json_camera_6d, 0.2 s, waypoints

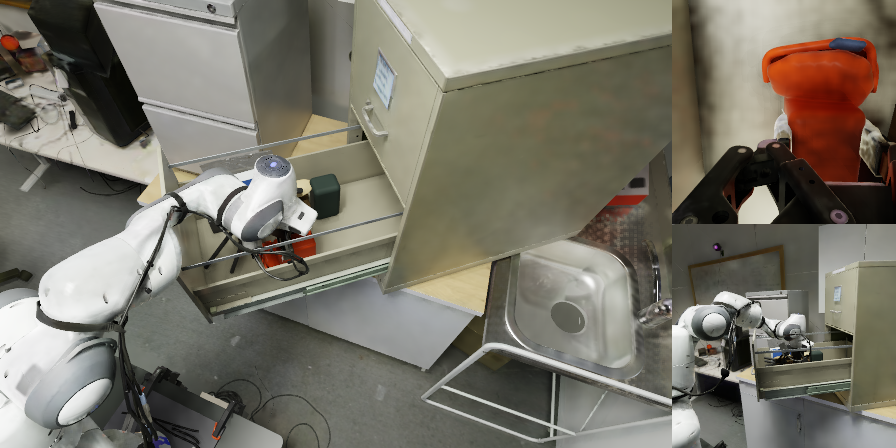R -150 70 1068, -6 52 85, -32 -82 47, 57. Camera 1115, 2 -56 -83
{"arm": {"position": [-0.150, 0.070, 1.068], "rotation": [-0.945, 0.247, -0.212, -0.321, -0.820, 0.473], "gripper": 0.057}}

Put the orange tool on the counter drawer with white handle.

{"arm": {"position": [-0.147, 0.059, 1.042], "rotation": [-0.945, 0.245, -0.217, -0.322, -0.814, 0.483], "gripper": 0.017}}
